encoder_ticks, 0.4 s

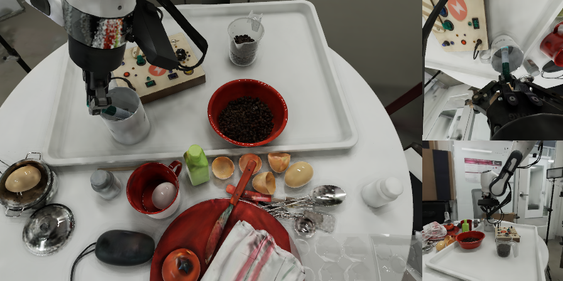R joints -12 53 -5 -87 -31 150 80, 704 -246 121, 13 -36 -93, 94 35 -1, 18. Camera 994 -33 546, -45 0 -89, 1 100 0
1908,2657,1990,1053,1696,3759,2956,18

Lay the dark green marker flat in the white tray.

1898,2618,2004,1038,1703,3733,2938,0
